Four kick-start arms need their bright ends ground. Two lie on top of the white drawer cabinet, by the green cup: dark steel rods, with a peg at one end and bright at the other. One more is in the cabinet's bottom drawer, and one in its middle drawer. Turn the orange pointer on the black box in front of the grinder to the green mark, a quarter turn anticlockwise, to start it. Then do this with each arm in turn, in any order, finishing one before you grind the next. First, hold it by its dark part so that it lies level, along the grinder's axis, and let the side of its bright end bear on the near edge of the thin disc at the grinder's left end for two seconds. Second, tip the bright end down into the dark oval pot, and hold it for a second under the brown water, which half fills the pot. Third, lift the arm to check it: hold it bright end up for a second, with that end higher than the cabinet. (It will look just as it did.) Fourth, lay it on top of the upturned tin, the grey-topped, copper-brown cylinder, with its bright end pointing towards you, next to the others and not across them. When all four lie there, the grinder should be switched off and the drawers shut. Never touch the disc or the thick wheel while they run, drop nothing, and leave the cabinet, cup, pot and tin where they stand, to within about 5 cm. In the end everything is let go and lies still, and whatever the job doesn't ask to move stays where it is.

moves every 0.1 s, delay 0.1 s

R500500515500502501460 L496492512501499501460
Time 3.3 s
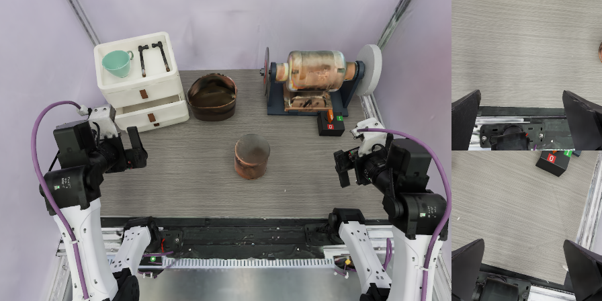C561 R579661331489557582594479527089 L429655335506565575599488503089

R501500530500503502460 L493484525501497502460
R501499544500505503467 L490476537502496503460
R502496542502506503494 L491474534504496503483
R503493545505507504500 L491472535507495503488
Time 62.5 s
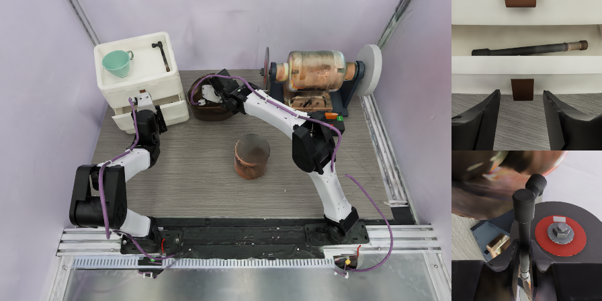C561 R509689419504564577504423564011 L423698397477533592597500525045

R502499502
R502499502
R502499502
R502499502
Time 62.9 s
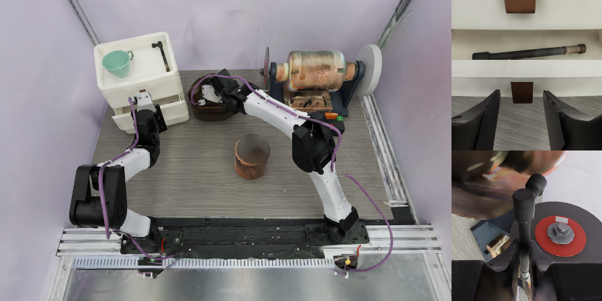C561 R509689419503564577504423564011 L423698397477532592597500525045

R501499501
hold
hold
hold
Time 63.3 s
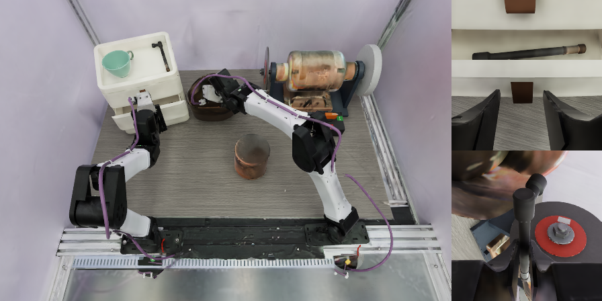C561 R509689420503564577504423564011 L423698397477532592597500525045

L500501499500500500460
L500501499500500500460
L500501499500500500467
L501501500500500500480
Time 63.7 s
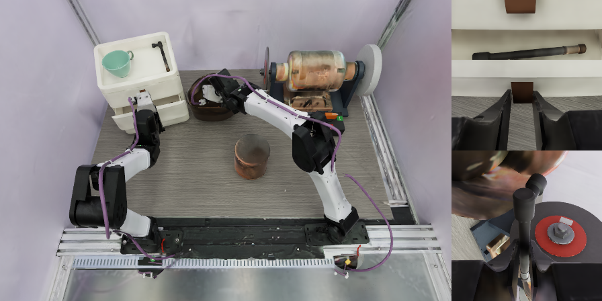C561 R509689420503564577504423564011 L423698397477532592597500525020

L501501499500500500480
L501501499500500500480
hold
hold
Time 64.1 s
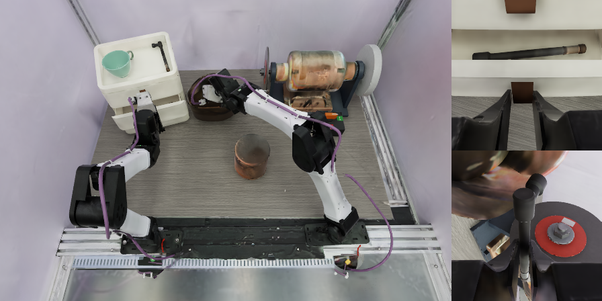C561 R509689420503564577504423564011 L423698397476532592597500525020

L501504494499500499490
L502508489
L504511480497500499490
L505514471495499499490
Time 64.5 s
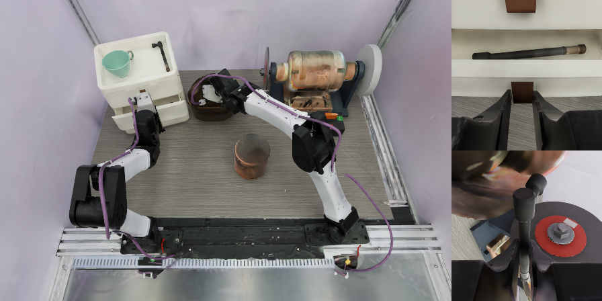C561 R509689420503564577504423564011 L423698396477531592597500525021

L507515462491499499490
L508516458488499498490
L506516466488499498490
L505515467486499498490
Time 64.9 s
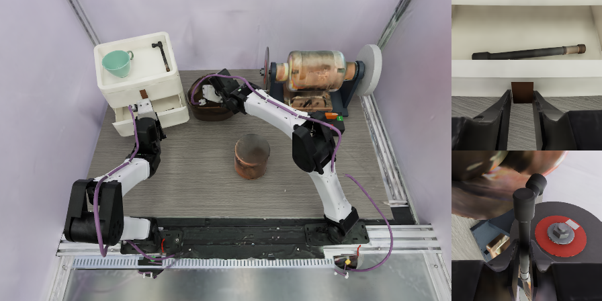C561 R509689420503564577504423564011 L426698388477534591597500524021

L505515470486499498490
L505515468485499498490
L504515472487499498490
L504512476488499498490
